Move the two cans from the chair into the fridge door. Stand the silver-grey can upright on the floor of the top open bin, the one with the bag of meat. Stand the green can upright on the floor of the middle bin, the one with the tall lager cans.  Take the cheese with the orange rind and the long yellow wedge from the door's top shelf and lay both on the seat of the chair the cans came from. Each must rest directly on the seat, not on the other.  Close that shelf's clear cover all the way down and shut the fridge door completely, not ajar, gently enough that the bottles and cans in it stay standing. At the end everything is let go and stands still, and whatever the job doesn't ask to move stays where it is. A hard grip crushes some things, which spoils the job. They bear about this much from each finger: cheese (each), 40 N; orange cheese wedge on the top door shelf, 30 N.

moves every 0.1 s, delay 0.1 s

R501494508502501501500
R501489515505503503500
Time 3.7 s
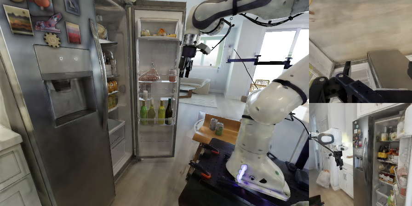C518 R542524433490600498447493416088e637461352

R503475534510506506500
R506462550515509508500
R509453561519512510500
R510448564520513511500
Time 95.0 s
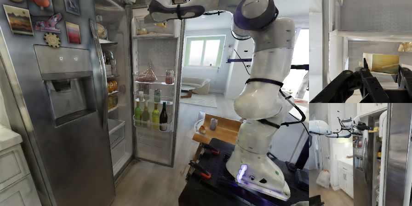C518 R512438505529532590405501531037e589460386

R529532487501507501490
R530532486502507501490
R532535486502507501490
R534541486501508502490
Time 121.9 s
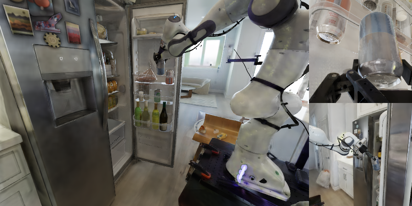C518 R510500511485564575407517467066e599456374

R487492506500496494490
R489493505500496495490
R491494504500496495490
R492494504500497495490
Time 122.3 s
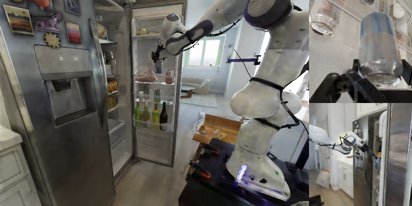C518 R506499513483564575408518464066e598456378

R492494504500497495490
R493495502499497495490
R496497501499498495490
R498498500499498495490
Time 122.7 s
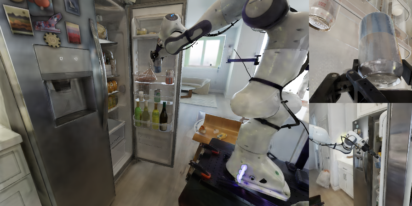C518 R504497514482564575409518463066e598457380

R499499499499499495490
R500499498499499495490
R500498498500499495490
R500498499500499497490
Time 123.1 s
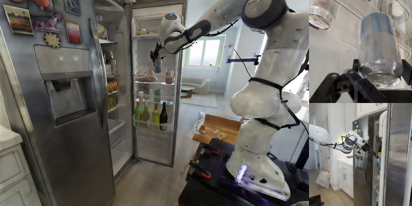C518 R504498514483565574410520462066e597457380

hold
R502500501
R502500502
hold
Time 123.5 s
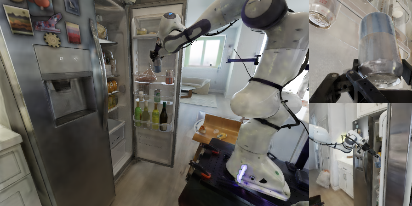C518 R504497513484565574410522462066e597457380

hold
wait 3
R503501507
R506501515
R511503529
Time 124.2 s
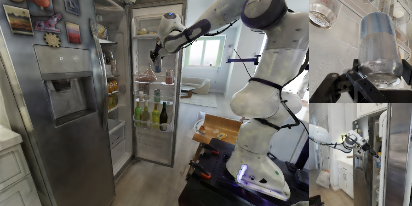C518 R505497515484565574410522462066e597457382

R513504539500499500490
R510503535
R509504539
R508504541500497501490
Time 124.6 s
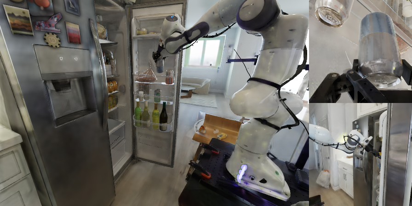C518 R510499524486566573410522463066e598458388

R505502532501497501490
R504508531498497503490
R502514529496498504490
R501521528492498505490
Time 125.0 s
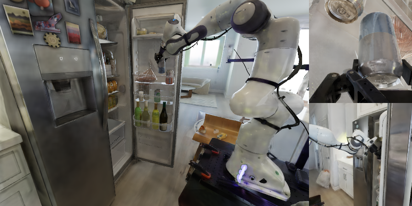C518 R513501534486568572410522462066e598461395

R500527527490498506490
R499530523488498506490
R498532518487498506490
R496530512487499506490
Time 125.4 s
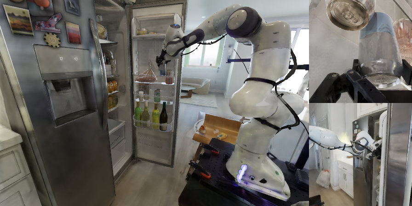C518 R516509542482574565410514459066e598464403

R494527508488499506490
R493521504490499505490
R493518502492499504490
R493515500493499503490
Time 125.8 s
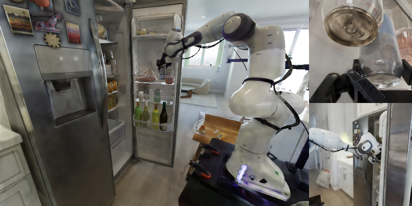C518 R516517545480579558409507458066e599467409

R493513499494499503490
R493512498495499503490
R493510497496499503490
R494510497496499503490
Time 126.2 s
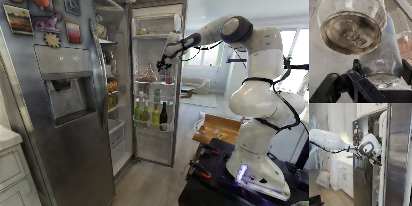C518 R516520546479581555409505458066e599469411

R494510497496499503490
R494510497496499503490e495502501
R494507496497499502490e495501500
R494505496497499502490
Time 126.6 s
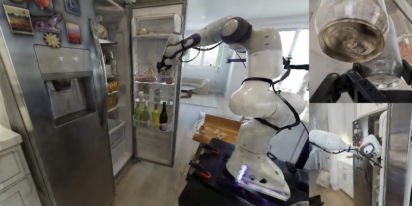C518 R516523546478582553409503458066e599469412

R493502496
R493502496
R494502497
R494503496
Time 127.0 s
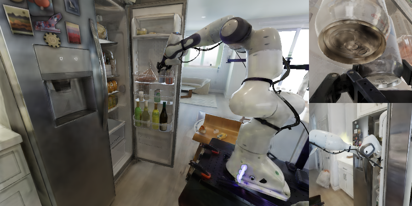C518 R516523546477582552410502457066e598469412

R495502497
R496501498
hold
hold
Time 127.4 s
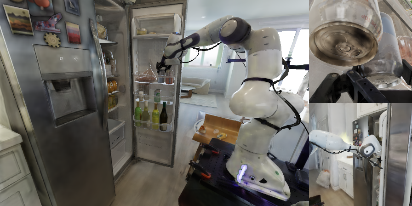C518 R514523545476583551410500457066e598470412

hold
hold
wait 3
R500500500500500500514
R500500500501500500511
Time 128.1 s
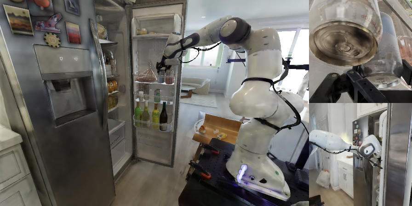C518 R515523545476583551410500457066e598470412

R500500500500500500511
R501502499
R501505498
R501506498
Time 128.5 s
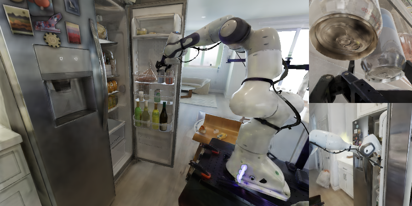C518 R514522545476582552410500457077e598470412

R501506498
R501506498
R501505498
R501503498
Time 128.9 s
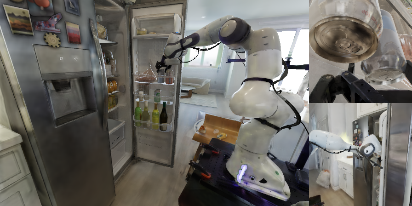C518 R514523545476582551410500457077e598470413

R501501498
hold
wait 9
R502492496503500501500
R504484492505500502500
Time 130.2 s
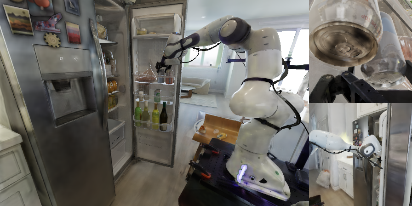C518 R515523545476583551410500457077e598469411

R506472487509500504500
R508463482512500505500
R506458471513502505500
R504457461512505505500
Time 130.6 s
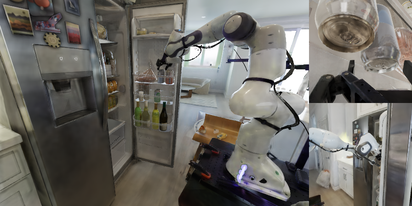C518 R516513542473576559410501456077e599465404

R499456450511508505500
R498454443510511504500
R496452442510512504500
R494449445512512504500
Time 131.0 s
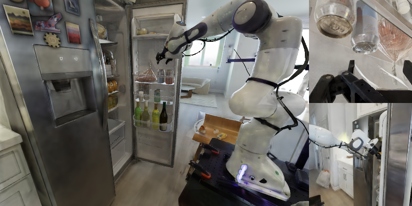C518 R514500527474569568407501463077e599459388

R494445456513511504500
R495442466514511504500
R496436480515509504460
R496431490516509503460
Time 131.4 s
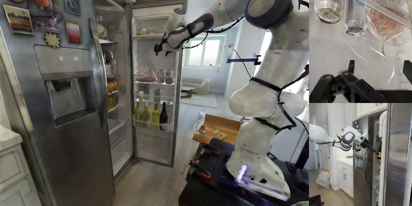C518 R511483514479558578404502472074e598456373

R497427500517508503460
R496421507517508503460
R495417511517507504460
R493415512518507505460
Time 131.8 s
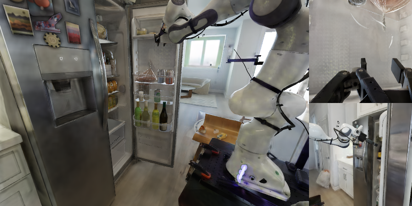C518 R510463513484544588402505479035e597456368

R493414513518507505465
R491414514518506506475e501502532
R491414516517505506484
R490414518517505507494
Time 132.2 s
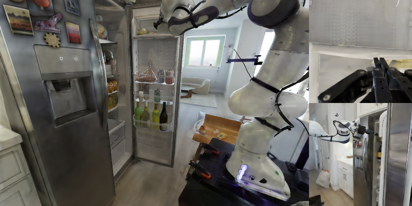C518 R509439512489526596401507487000e596456370

R490418519516504507500
R489421520515504507500
R490431519513503507500
R491439519511502507500
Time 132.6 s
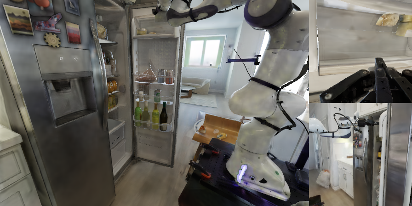C518 R507417513494509599400507493000e596457378

R494455519508501507500
R496467519505501506500
R497480517503501506500
R498488515501500505500
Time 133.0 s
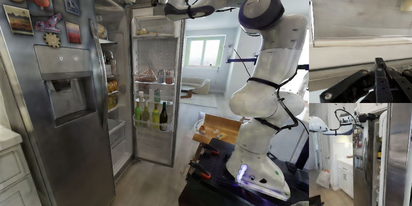C518 R506407515495502600400505495000e595458385

R499492513501500505500
R500493512501500504500
R500493511501500504500
R500494511501500504500
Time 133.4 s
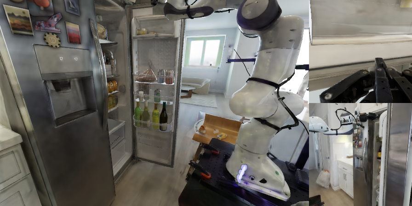C518 R505406516495501600400504495000e594459387

R500495510500500503500
R500497508
R500498504
hold
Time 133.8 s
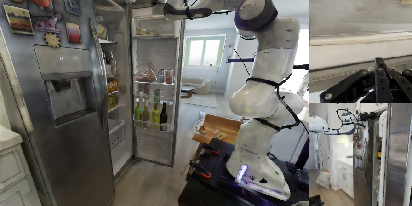C518 R505405519495501600400501495000e594460390

R500499498
R500499497
R500500497
hold
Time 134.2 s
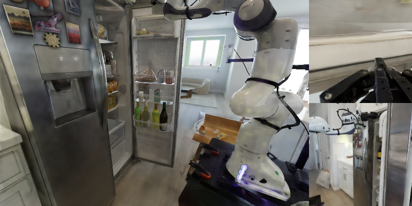C518 R505405518495501600400501495000e593460391

hold
R502500499
R502500499
R502500499
R502500499
R502500499
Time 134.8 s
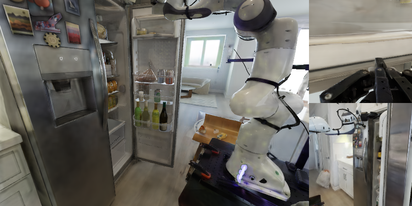C518 R505405518495501600400501495000e593460390

R502500499
R502500499
hold
hold
R501502500
R501502501
R501502501
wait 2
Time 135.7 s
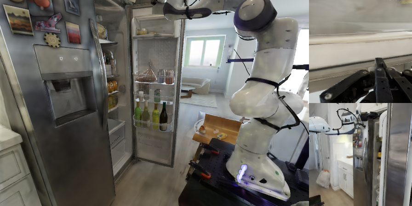C518 R505405518495501600400502495000e594460390

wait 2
R501499508
R503499517
R505498531500501501500
R504496543
R502496545
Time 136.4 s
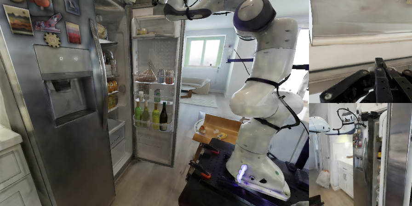C518 R509404522498500600400502498000e593461393

R497504541
R494511534
R490516516
R487517501
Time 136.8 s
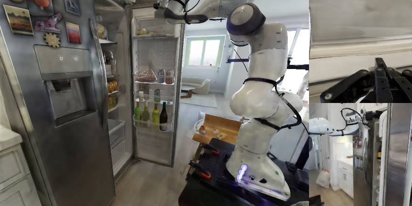C518 R510407532498501600400502498000e592463399

R485517488
R485519482
R489516483
R493515486
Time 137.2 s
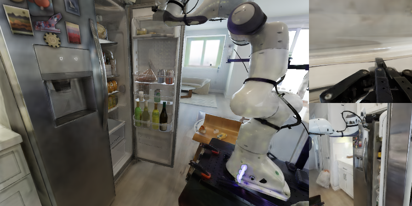C518 R506412528497502600400502497000e593462397

R496514489
R496513491
R496512492
R496510493
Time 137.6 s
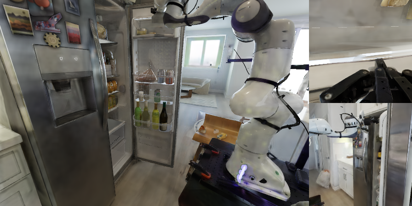C518 R506415525498502600400503498000e594461393

R496506495
R496506495
R495506495
R494507494
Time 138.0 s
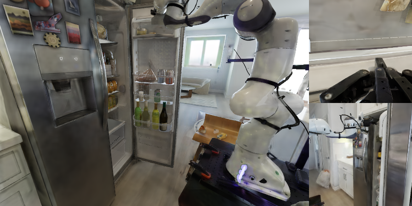C518 R506418524499502600400503499000e594460391

R494504495
R495502496
R495500498
R495499499501498502500
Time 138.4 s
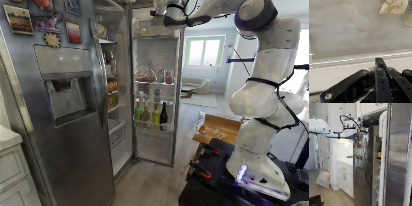C518 R506419523499502600400503499000e594459389

R495499499501497502500
R495499499501497502500
R495499499
R497499499
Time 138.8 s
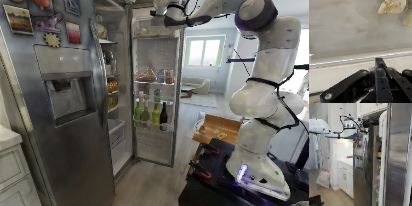C518 R505419523497501600400501497000e594459389

hold
hold
hold
hold
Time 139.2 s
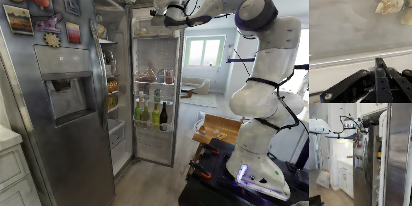C518 R504419523496501600400501496000e595459388

hold
R504504493
R507508485
R515513474498501499500
R522518465496501500500
R526518462496502500500
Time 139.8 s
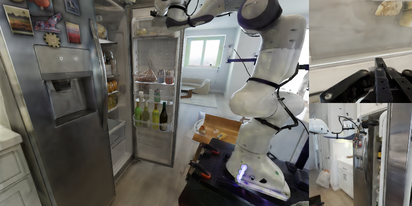C518 R506421519495502600400501495000e596458382

R536519467492502499500
R543521474487502499500
R541519482486501498500
R541517486484500498500
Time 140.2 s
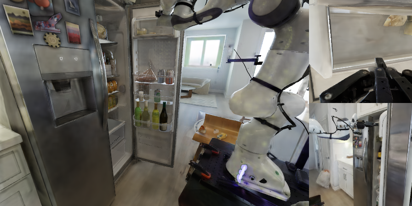C518 R518426512497511599400500497000e598456368

R538519488482499497500
R531519489482498497500
R531521490481498497500
R532524490479498497500
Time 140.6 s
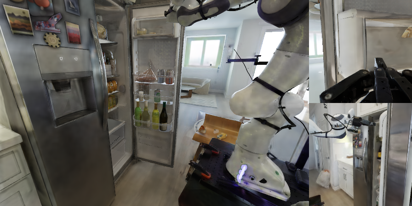C518 R532429510498526597400498498000e601456360

R528524490479497496500
R527524489479497496500
R527525489478496496500
R523524489479496496500
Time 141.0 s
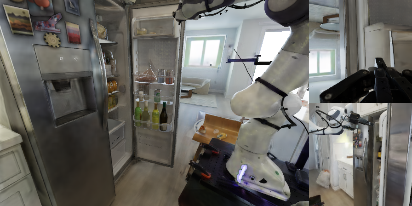C518 R546433509499543590400498500000e605456358

R523523492479494496500
R523521495479492497500
R514518497482492497500
R512515505485489498500
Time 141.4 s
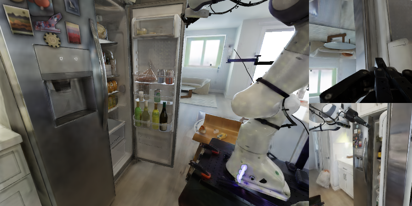C518 R560438508499557582400498500000e608456357

R510514512487486498500
R508511524492482499500
R505507535497479500500
R493505530499482500500
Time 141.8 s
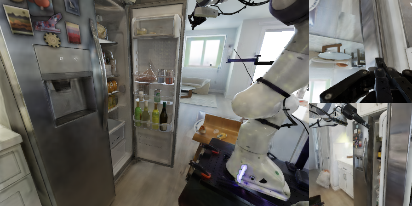C518 R570440512490562578401496491000e610455359

R486502536503481500500
R481499541507479501500
R479498537507480501500
R482498542508479501500
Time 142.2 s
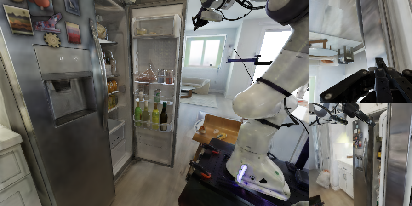C518 R574439522478557579403493477000e612455364

R482498545509478501500
R480497540509480501500
R480496544510480500500
R479494547511478501500
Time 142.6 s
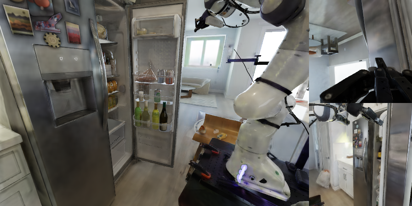C518 R578439532464548580407491463000e613455371

R476494542510480500500
R477493546512480500500
R475493548512478500500
R471494542511479499500
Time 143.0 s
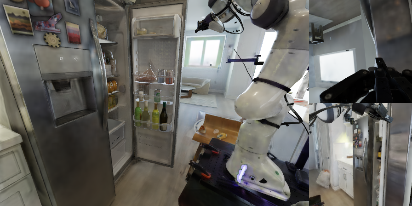C518 R582437543450537579414490450000e612456381

R473493545511478499500
R473492548513477499500
R472493543512479498500
R470496545513478499500
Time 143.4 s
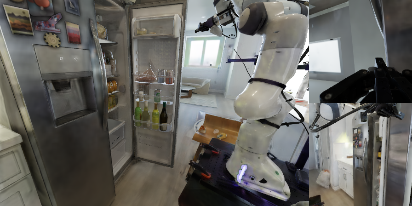C518 R585435553439527574422492438000e610460394

R465496546515476501500
R455497540516475505500
R448501535517475508500
R441503525516477509500
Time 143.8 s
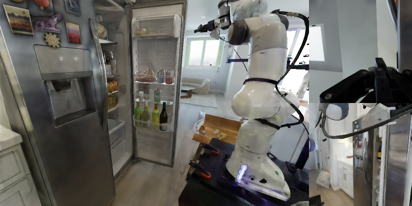C518 R584433563426513566433495426000e610466408

R439503515515480508500
R443501507513482507500
R449499501511485505500
R455499498510486505500e492515519
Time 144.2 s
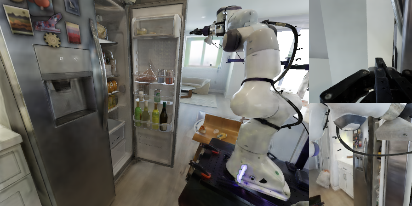C518 R575434567419500558442496419000e610471416

R458499497509487504500
R459502498508488503500
R456504498508488502500
R457504498508489502500
